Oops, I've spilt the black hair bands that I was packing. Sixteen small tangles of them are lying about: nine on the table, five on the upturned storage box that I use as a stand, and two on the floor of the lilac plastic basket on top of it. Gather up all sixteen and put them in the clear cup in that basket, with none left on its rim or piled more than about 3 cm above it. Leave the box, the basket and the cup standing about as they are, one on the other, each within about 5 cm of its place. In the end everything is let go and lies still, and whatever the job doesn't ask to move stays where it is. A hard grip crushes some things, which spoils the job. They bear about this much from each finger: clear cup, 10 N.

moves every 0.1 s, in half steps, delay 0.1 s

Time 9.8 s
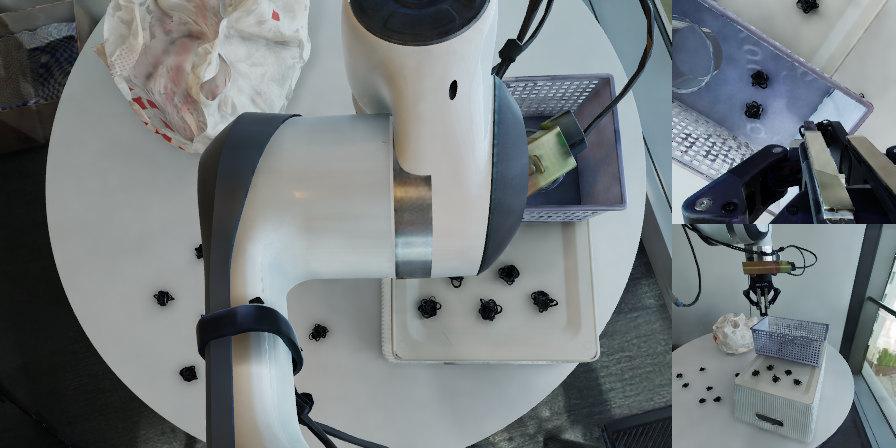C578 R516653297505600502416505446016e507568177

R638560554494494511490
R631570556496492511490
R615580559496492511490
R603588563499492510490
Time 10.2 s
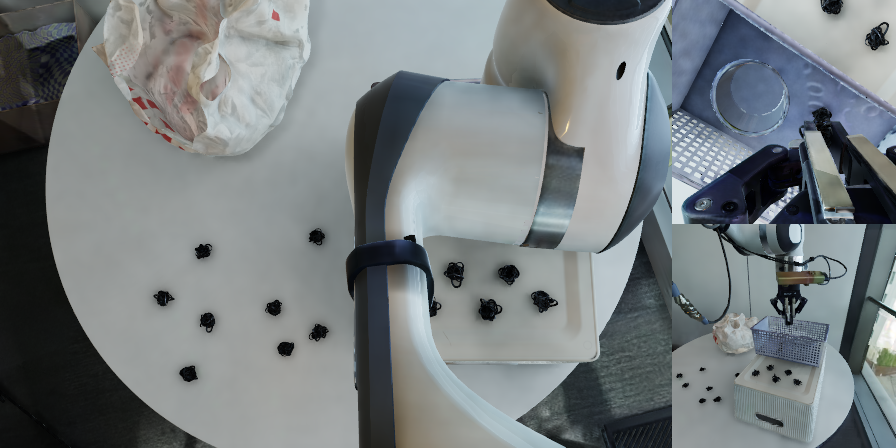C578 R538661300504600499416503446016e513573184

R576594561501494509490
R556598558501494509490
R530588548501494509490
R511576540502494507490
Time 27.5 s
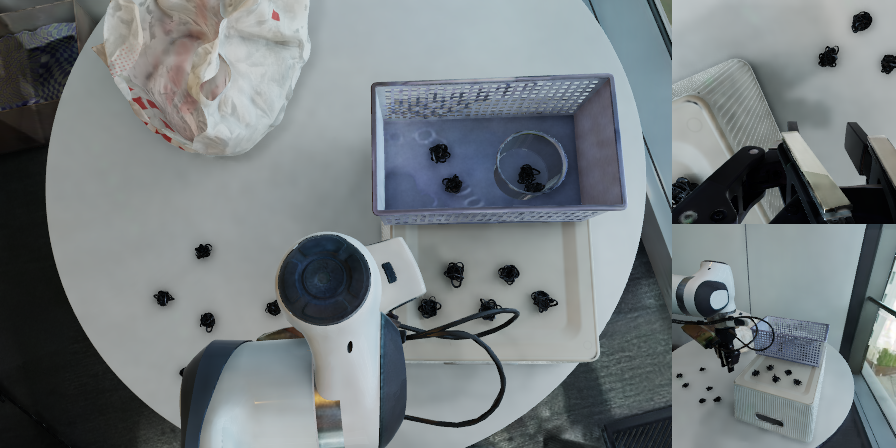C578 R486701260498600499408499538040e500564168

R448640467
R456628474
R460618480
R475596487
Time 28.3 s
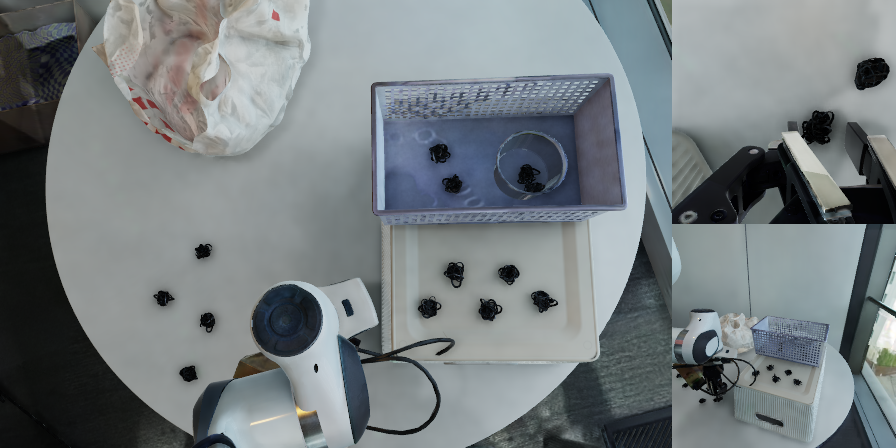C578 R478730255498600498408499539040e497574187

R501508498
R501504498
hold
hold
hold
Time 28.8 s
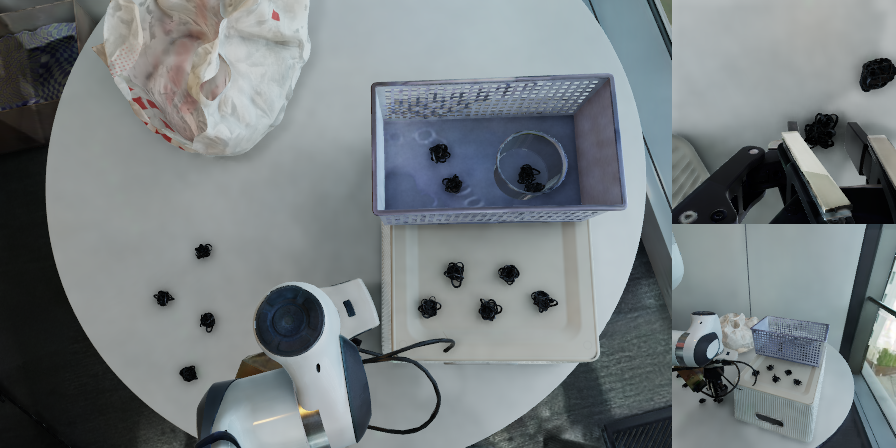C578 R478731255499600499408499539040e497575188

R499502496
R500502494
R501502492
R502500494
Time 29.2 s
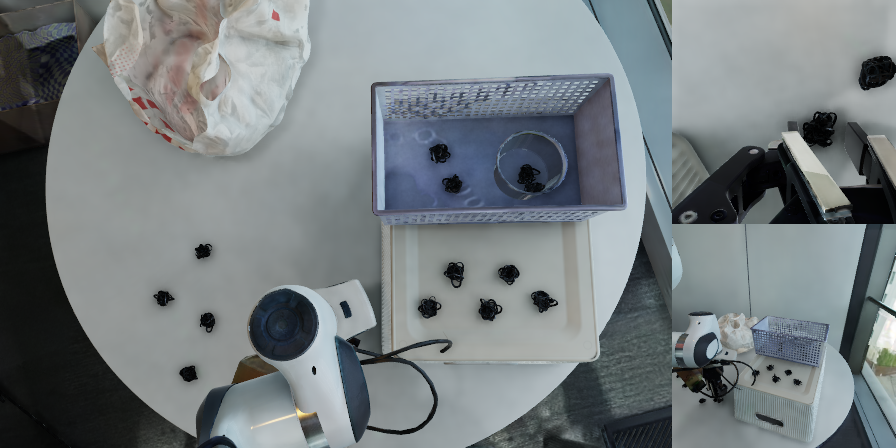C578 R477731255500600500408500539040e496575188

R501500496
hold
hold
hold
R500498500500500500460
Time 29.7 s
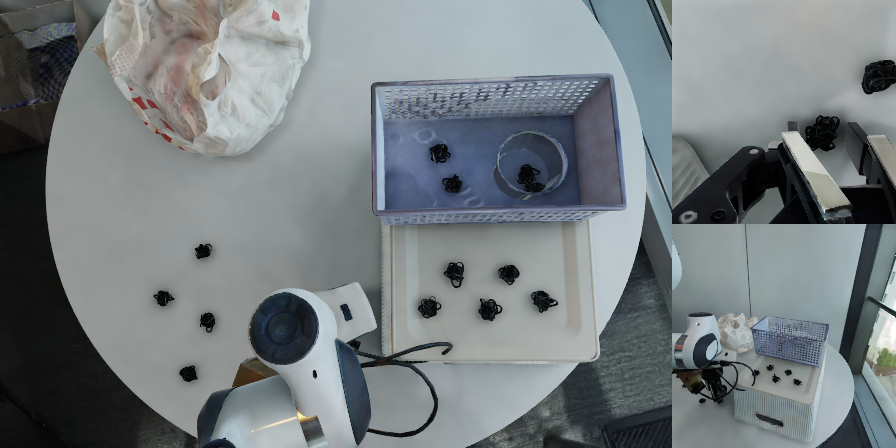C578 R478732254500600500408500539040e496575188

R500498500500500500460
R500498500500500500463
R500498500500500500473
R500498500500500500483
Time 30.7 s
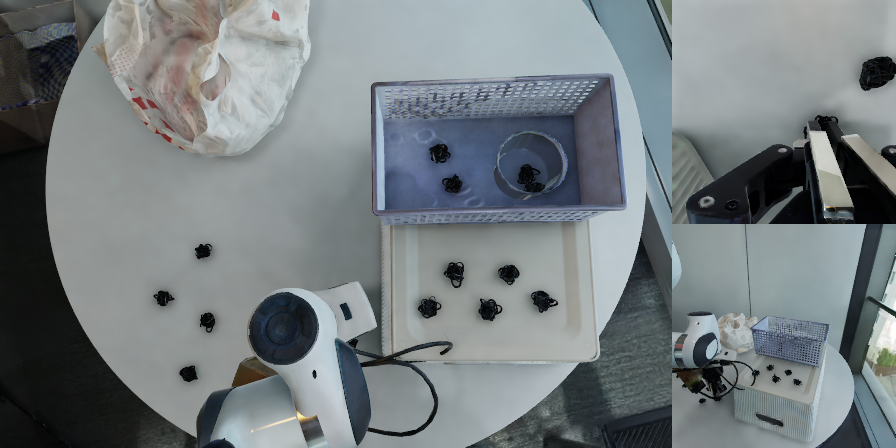C578 R478729256500600501408500539010e497573185

R544358513
R559334519
R571318522
R576314526
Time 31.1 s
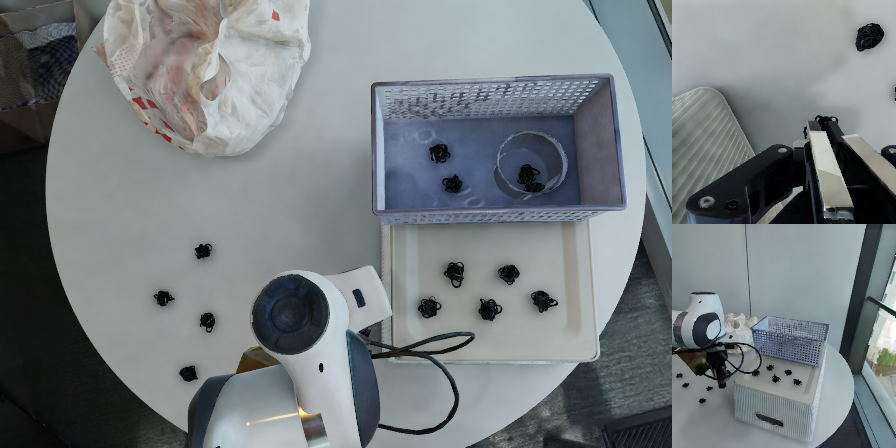C578 R486709260502600502408501540010e499567173

R578316531496496505490
R579322534494496504490
R585332542494496504490
R588340550494496506490
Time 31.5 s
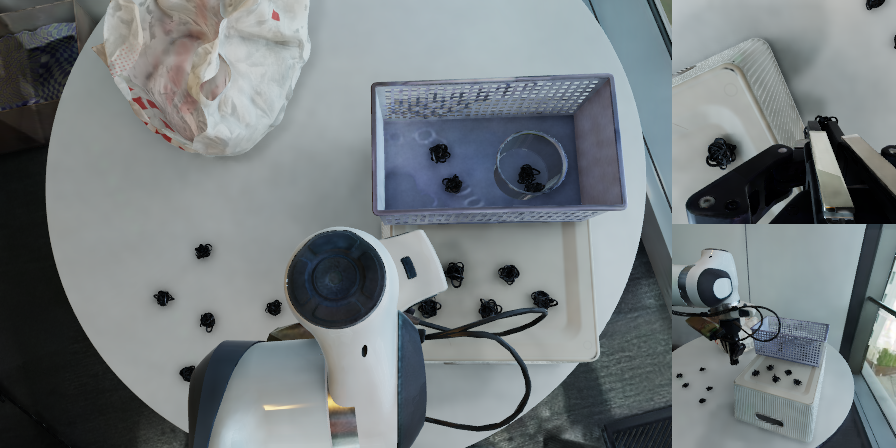C578 R499682265503600502409502540010e501562159

R593354562495496507490
R596366572495496509490
R597390587495496509490
R597412599493496508490
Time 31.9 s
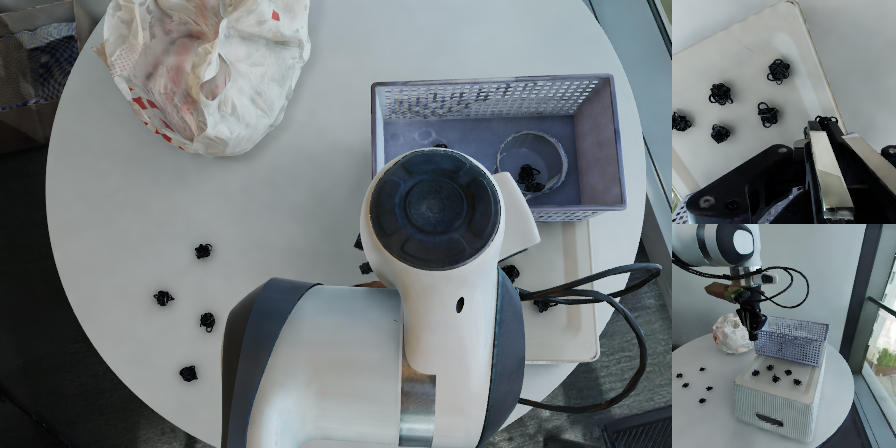C578 R515660274504600503409502541010e503561158

R594452618493494508490
R596486631492494510490
R595528635492494510490
R593556634492494510490
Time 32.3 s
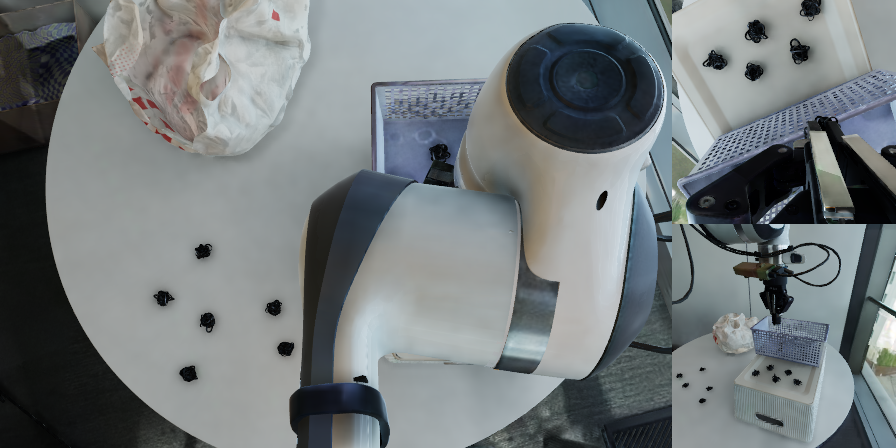C578 R531652288504600503409503542010e507565169

R584586623492494510490
R579604612492494510490
R567612593494494511490
R557614579497494509490
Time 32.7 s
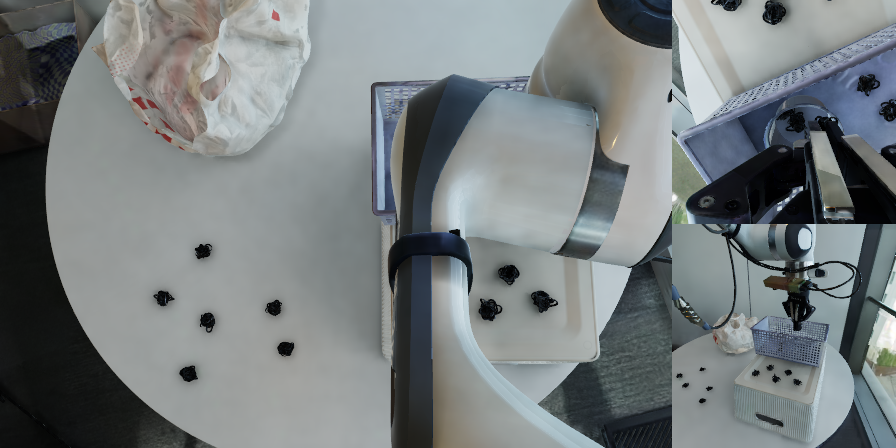C578 R545666301504600499409504541010e513574186

R535596559501494509490
R516578544503494510490
R501552532503494510490
R494532523503494510490
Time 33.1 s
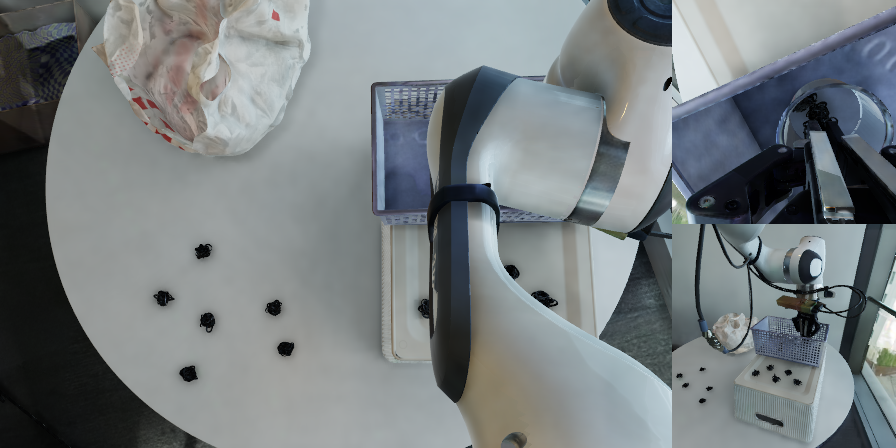C578 R550680305504600498409504541010e516581194

R492518518504494508516
R489510513504496508516
R489508513504496508515
R488508511503496510507
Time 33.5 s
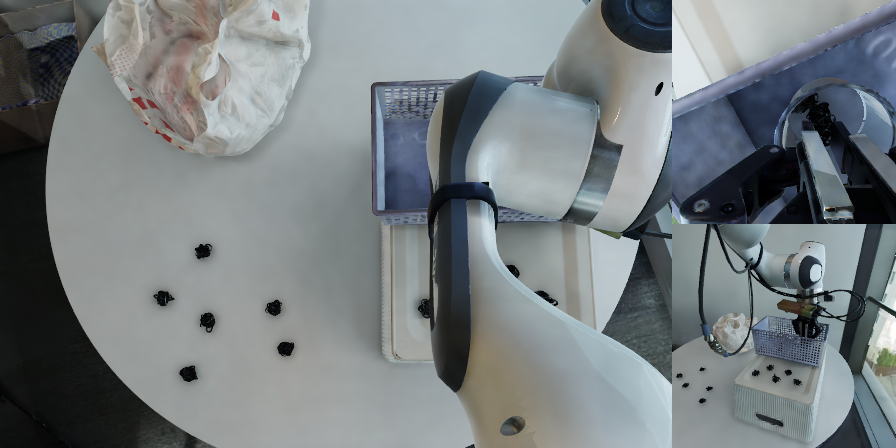C578 R550681306504600499409504541026e516582195

R488508511503496510500
R488508509501496509500
R490508509501496509500
R490508509502496507500
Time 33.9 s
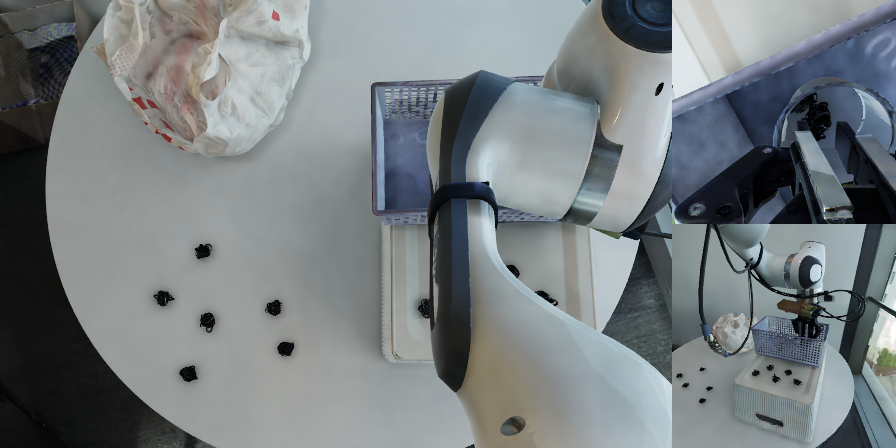C578 R550681306503600499409503541026e516582195

R492508510502496507500
R497506508502496505500
R499504508
R502500507
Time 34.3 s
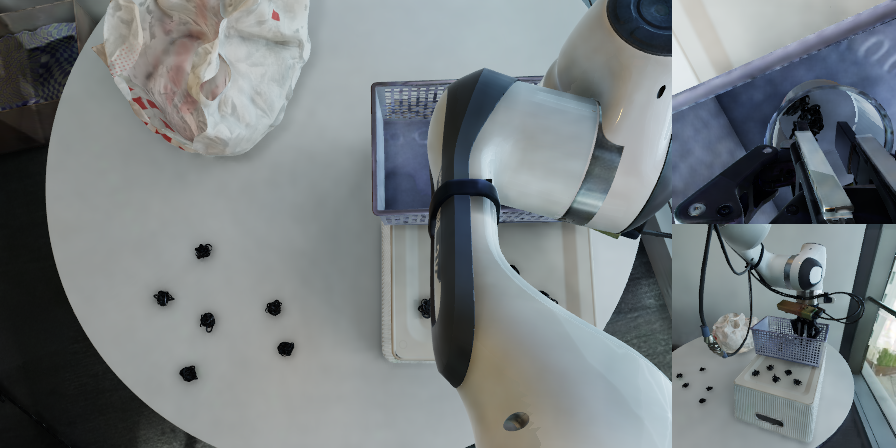C578 R548682307500600500408500539026e516583195

R501498504
R501498504
hold
hold
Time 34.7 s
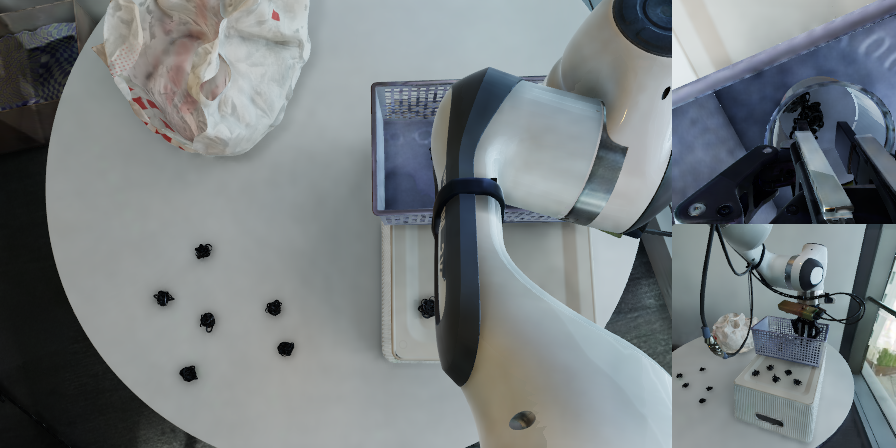C578 R549682307500600500408500539026e517583196

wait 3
R499482496
R498462493
R478436484
R457412470
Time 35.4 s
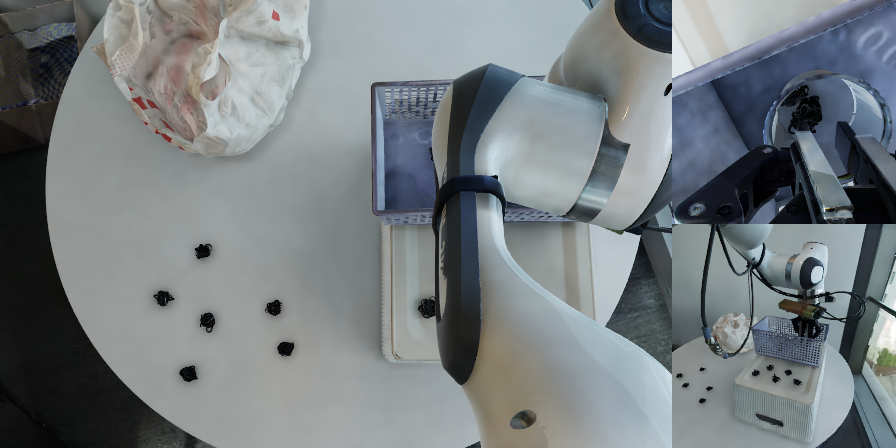C578 R549680309500600502408499538026e516582195

R425392455
R401382444
R376388429494504498514
R362402416494504498514
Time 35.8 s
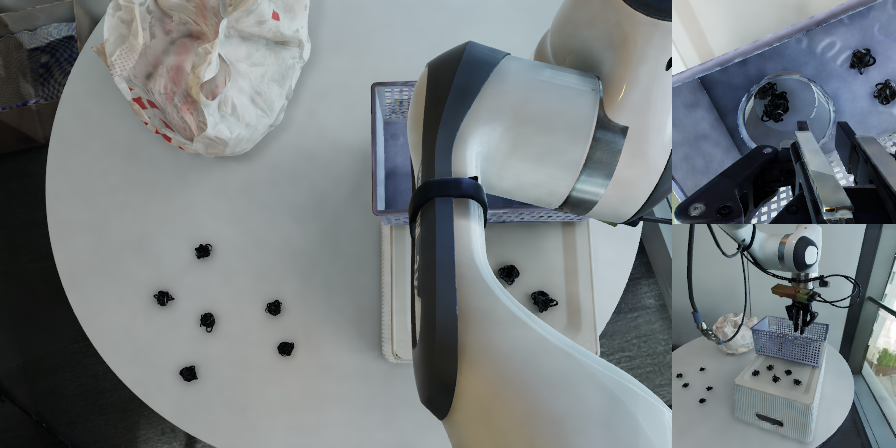C578 R537665307498600502407498537028e513577189

R353426398493504495511
R352446383493506495500
R356476371493506495500
R361496365494506494500
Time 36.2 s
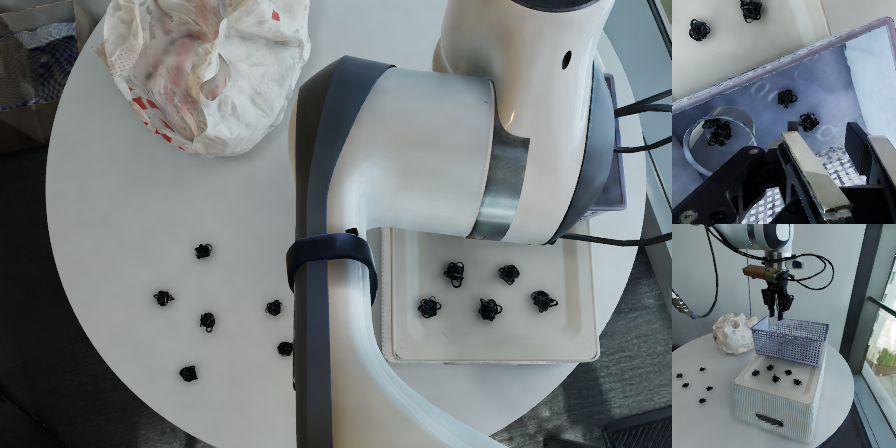C578 R514655299497600501407497537040e506570179

R370528363496506494500
R378552371498506493500
R389584381500504494500
R398608390502504494500
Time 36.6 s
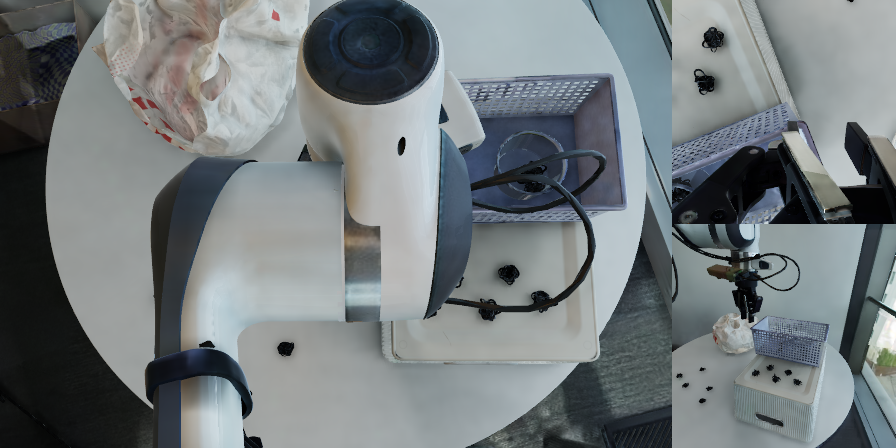C578 R492660285497600499407498537040e501565169

R409632403502506494500
R416646412502506494500
R426656421500506494500
R431662431500504494500
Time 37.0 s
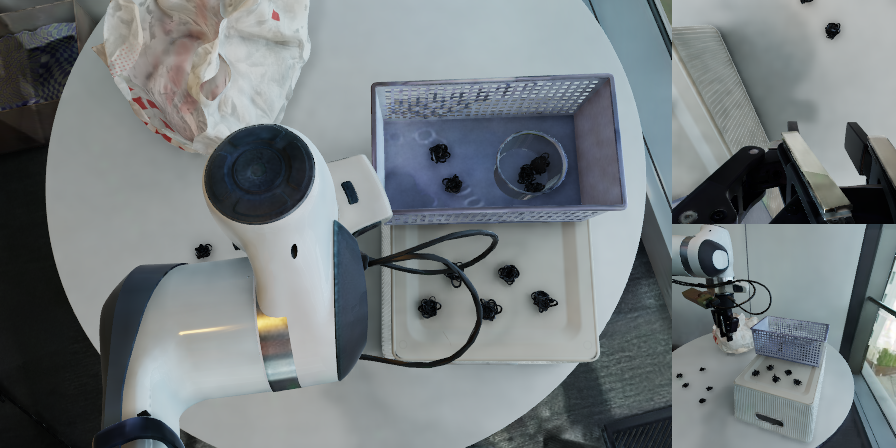C578 R476680274497600500407498538040e498564168

R438668442500504494500
R441672450500502494500
R447668458
R449664465
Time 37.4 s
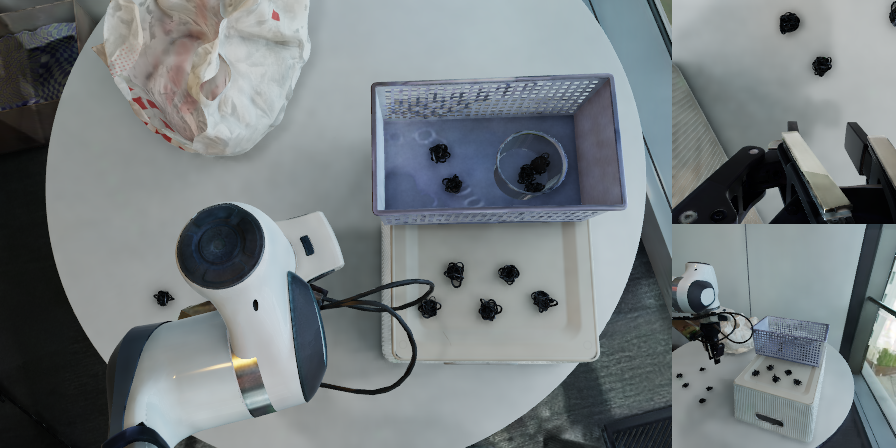C578 R466704268498600500407498538040e495569177

R457648472
R466634477
R483604483
R496578492
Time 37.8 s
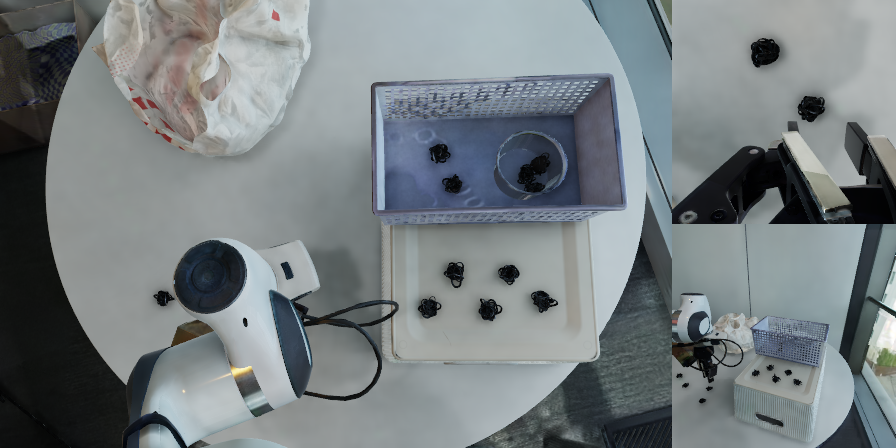C578 R459725264498600499408498538040e492576189

R506550496502502494500
R511532493502502494500
R509516493502502494500
R508508490502500494500
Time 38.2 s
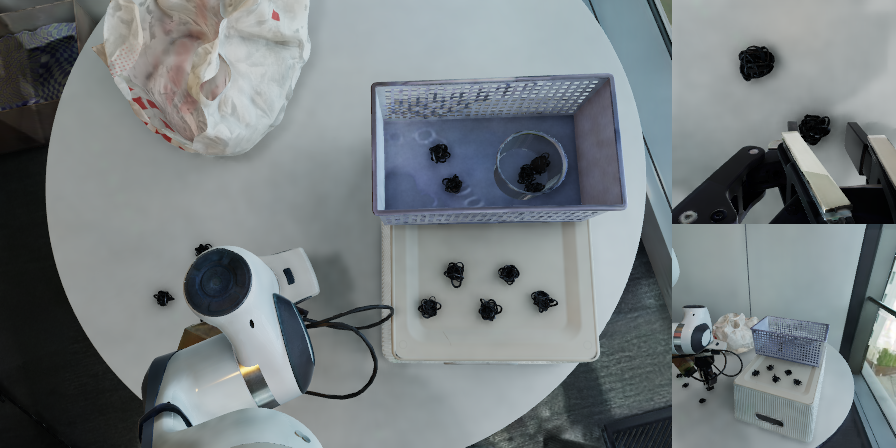C578 R459731264497600499408498539040e491580194

R507502492502500494500
R507502492502500494500
R508502490502500494500
R508502490502500494500
R506502489
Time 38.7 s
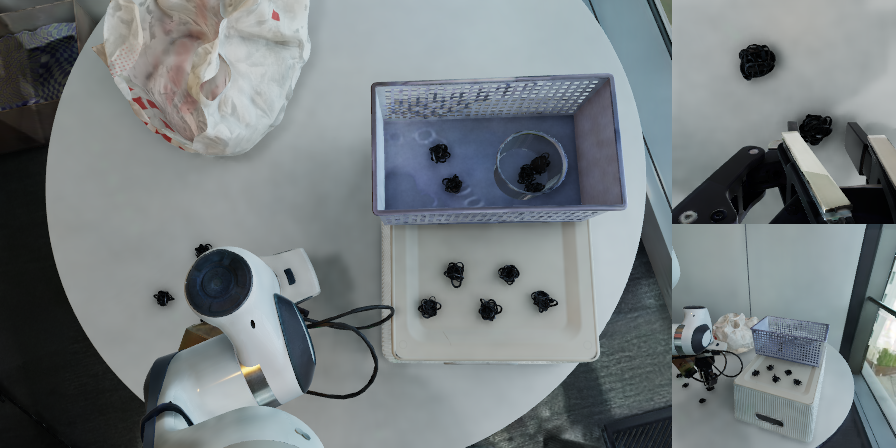C578 R459731265498600499408499539040e491580194

R504502489
R504500489
R505498493
R504496495
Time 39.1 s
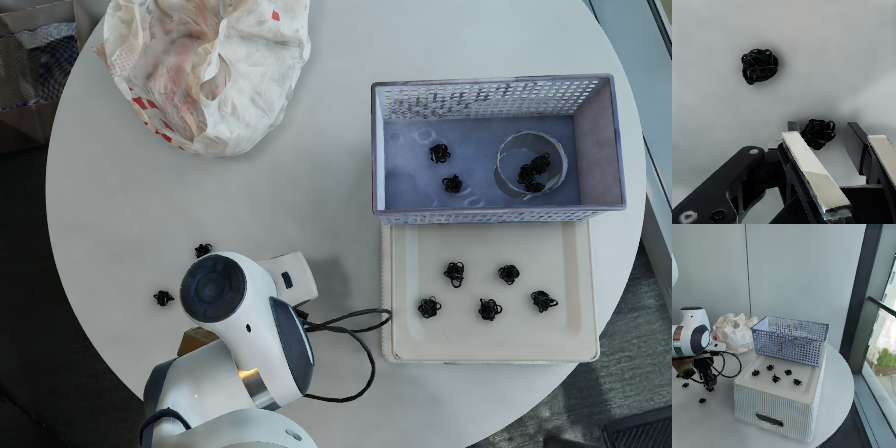C578 R459732264500600500408500539040e490580194

R503494497
R503494499
R503494499
R503494499
R501494498
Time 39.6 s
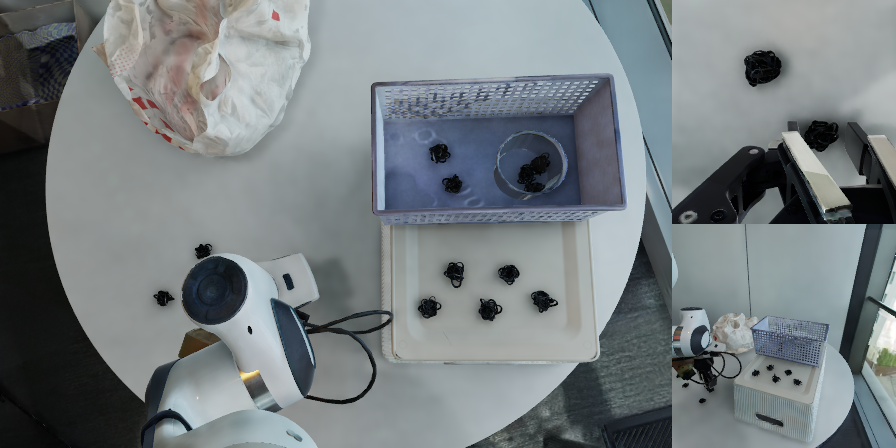C578 R459732263500600500408500539040e490580193

R501496498
hold
hold
hold
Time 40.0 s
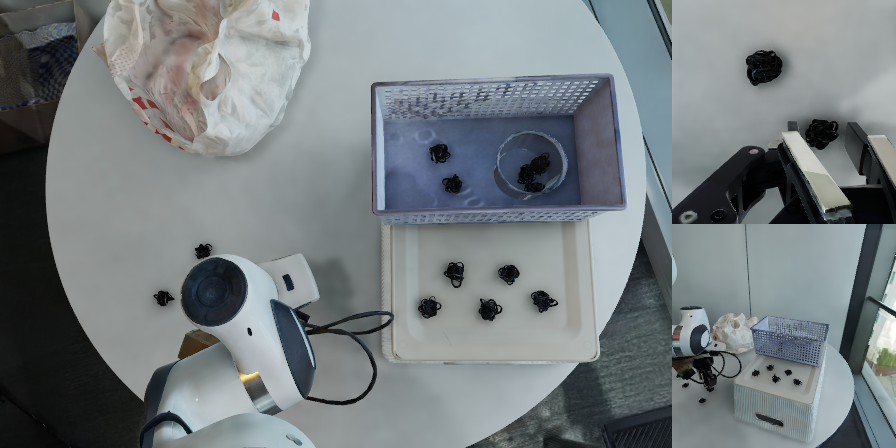C578 R459731263500600500408500539040e490580193

hold
R500502500498500499460
R500502500498500499460
R500502500498500499463
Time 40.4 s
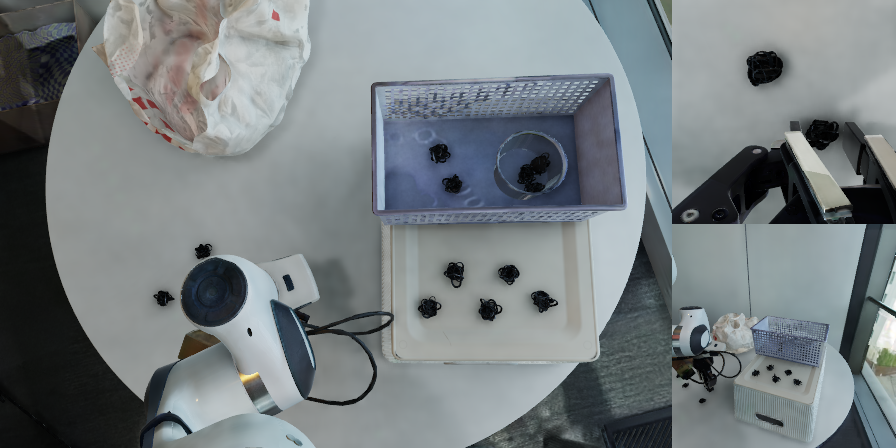C578 R459731263500600500408500539027e490580193

R500502500498500499473
R500502500498500499483
R500502500498500499490
R500502500498500499490
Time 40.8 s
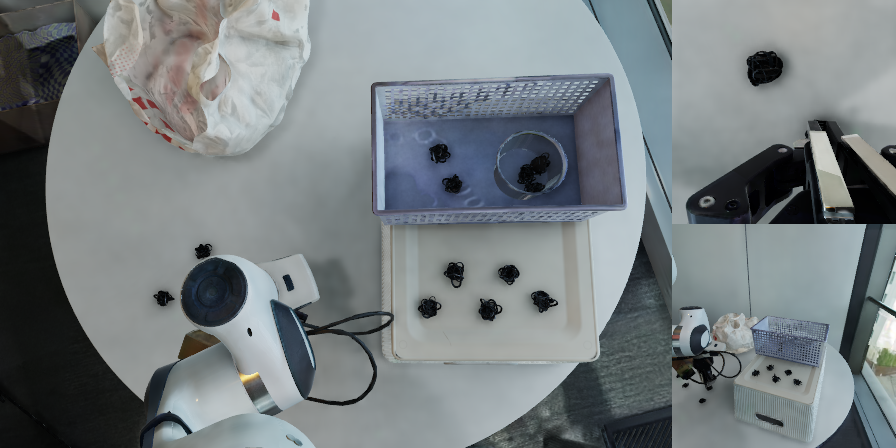C578 R459732263500600500408500539010e490580193

R499502502500500500490
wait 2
R499486504
R499470504
R513432507
R528396512
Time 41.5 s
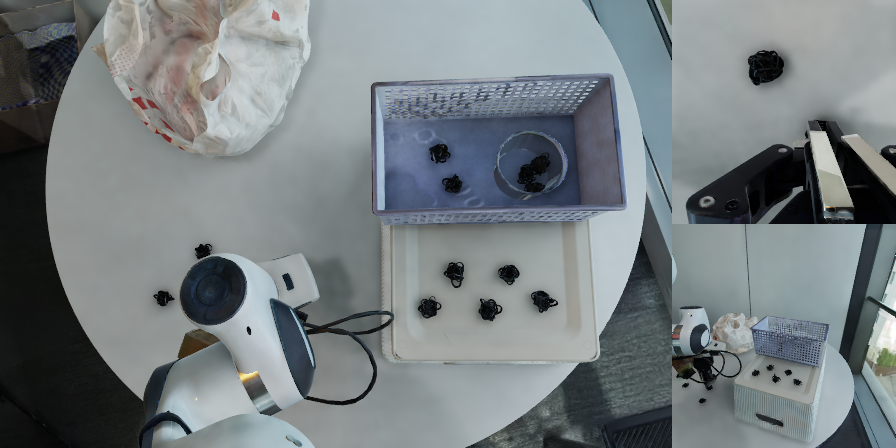C578 R460730264500600500408501539010e491578191

R549356517
R566330519
R575316516
R578312512
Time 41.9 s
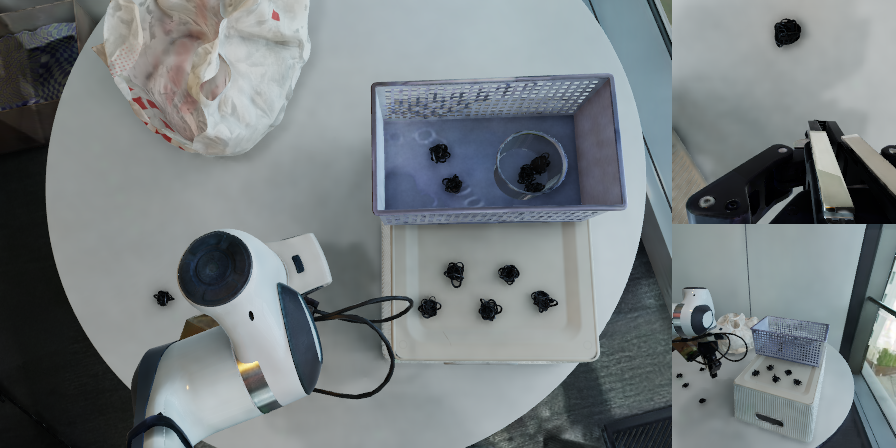C578 R469709268502600500408502540010e495570180

R578316512
R578322514
R581330522
R587336530500498506490
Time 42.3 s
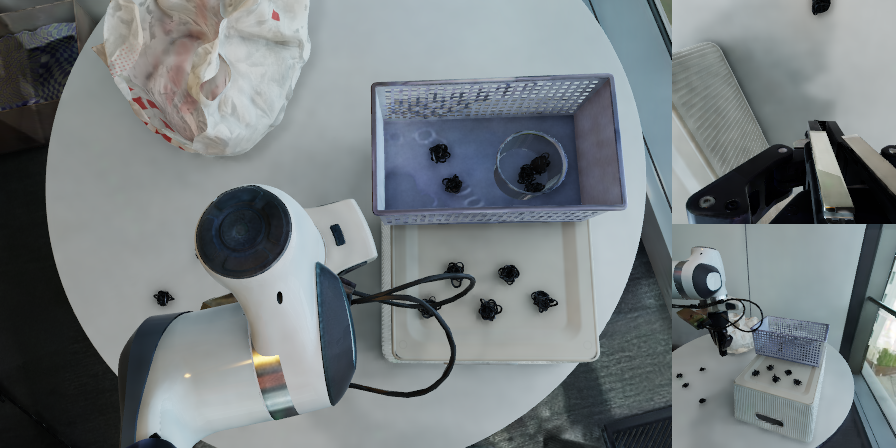C578 R482681271503600500408502540010e498564166

R597350542500498506490
R607362552500496506490
R620392569499496508490
R632416582497496508490
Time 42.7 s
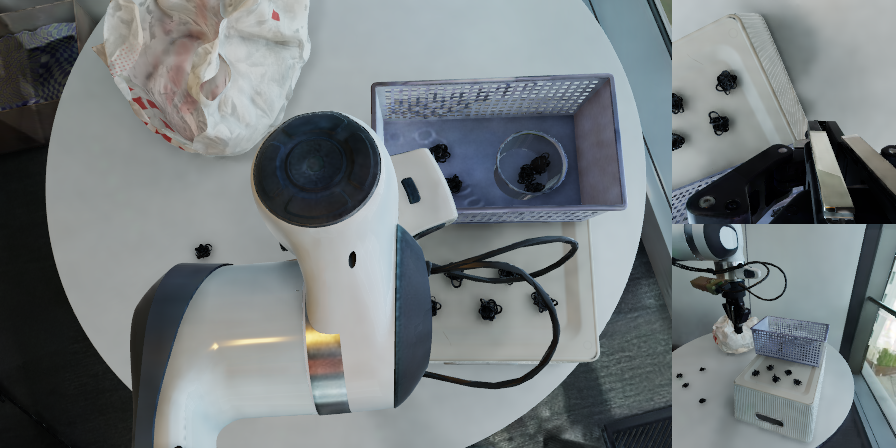C578 R500658277503600501409503541010e501562161

R642458598497496508490
R647492613497496508490
R646536621497494508490
R644564622497494508490
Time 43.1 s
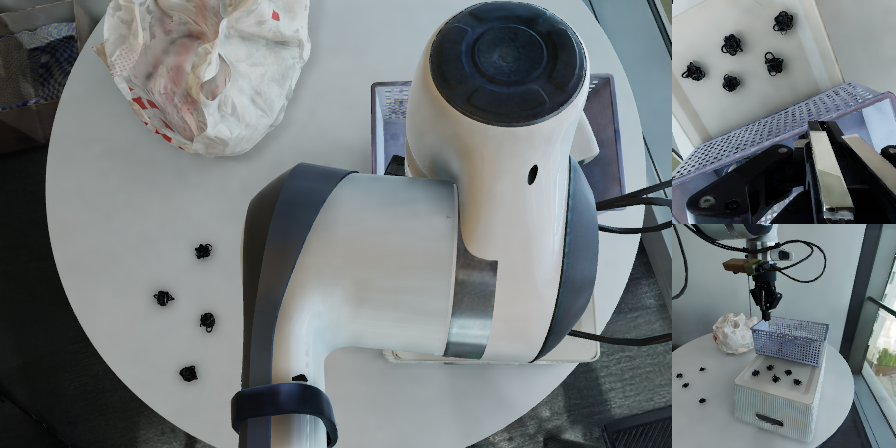C578 R524651287503600501409503541010e506565169

R632592620497494508490
R620608616499494508490
R592618602501496509490
R568622590504496508490
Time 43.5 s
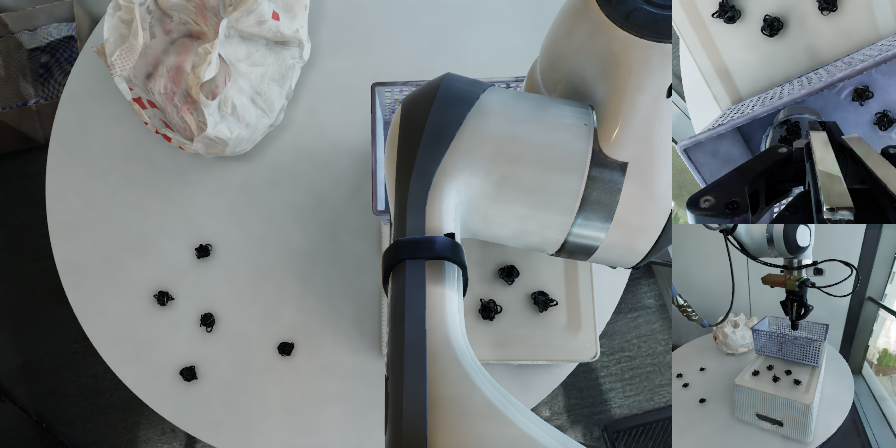C578 R544665299502600497409503541010e512574185

R537604570504496506490
R515584554507494505490
R501556540507496505490
R497536533509496505490
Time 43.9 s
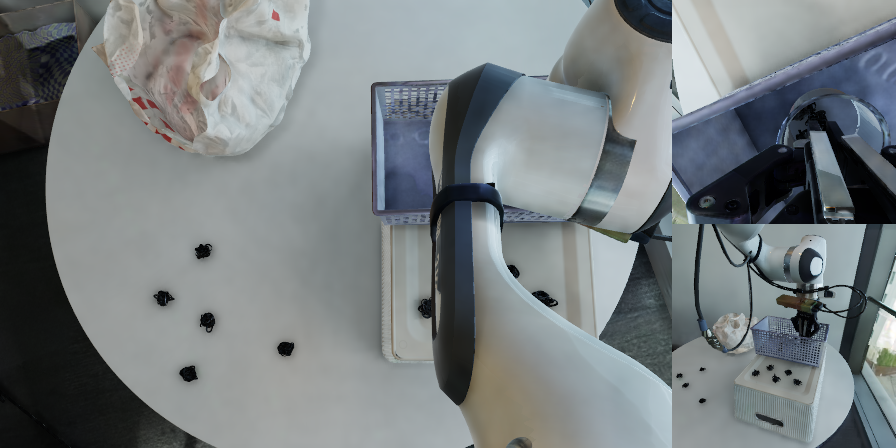C578 R549680304502600496409503540010e516581194

R493520525509496505516
R491514520509496505516
R492512518507496505516
R492512518507496505507
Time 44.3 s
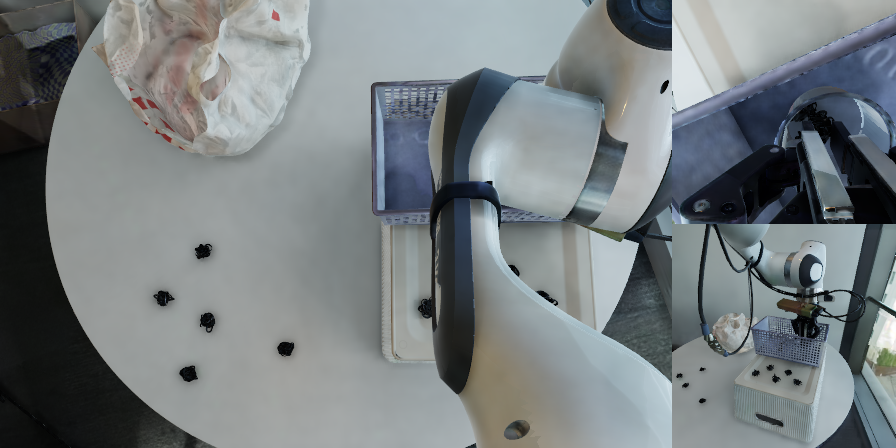C578 R549681304502600497409503540026e516582195

R492512518507496505500
R492512518507496505500
R492512518507496505500
R492512518507496505500
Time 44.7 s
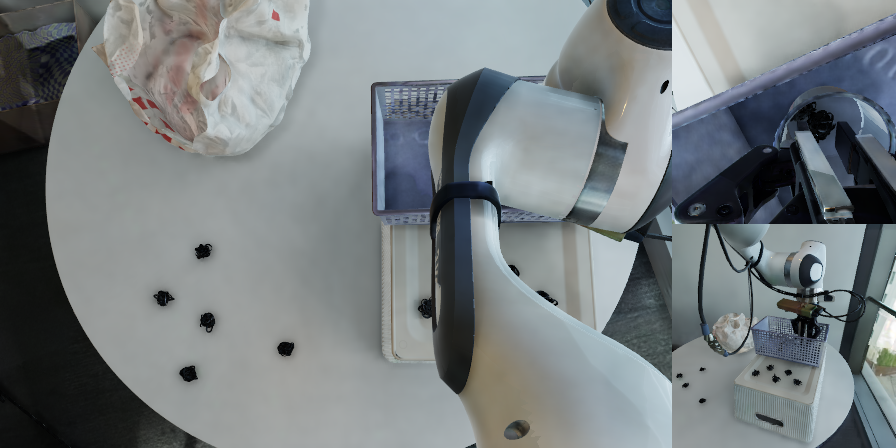C578 R549681305501600497408503540026e516582195

R493512514505496504500
R495508509
R496504505
hold
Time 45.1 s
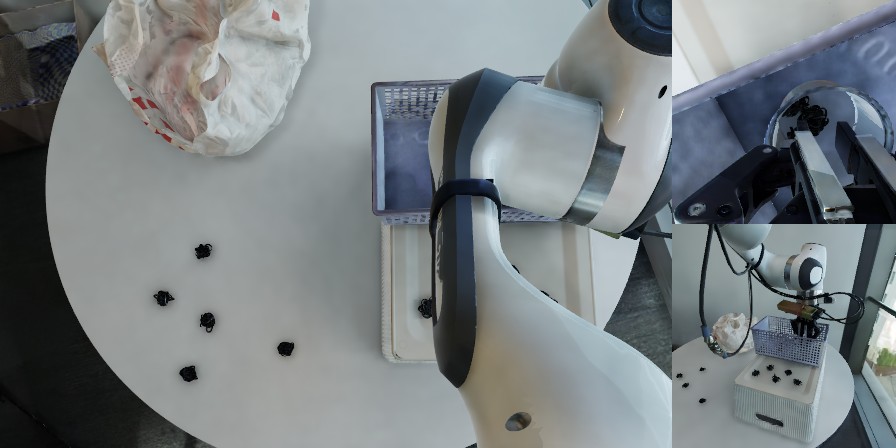C578 R548683306500600499408500539026e516583195

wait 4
R501480496
R501462492
R490430486
R478404479
